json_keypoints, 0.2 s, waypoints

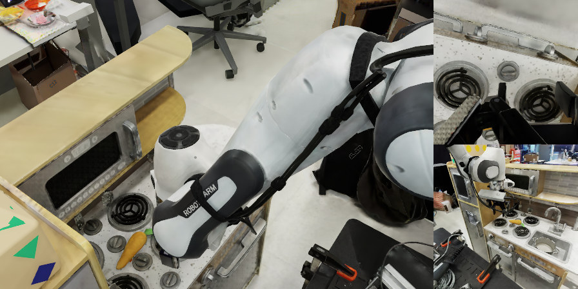R 588 83 251, 2 5 -100, -32 95 4, 59. Camera 230 404 1045, 45 -56 -70, -78 -63 0
{"arm": {"points": [585.9, 77.2, 370.7, 600.9, 45.8, 249.3, 576.0, 120.6, 252.5]}}

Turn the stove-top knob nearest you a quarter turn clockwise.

{"arm": {"points": [628.2, 82.3, 286.3, 643.1, 51.3, 165.8, 619.0, 119.5, 167.0]}}
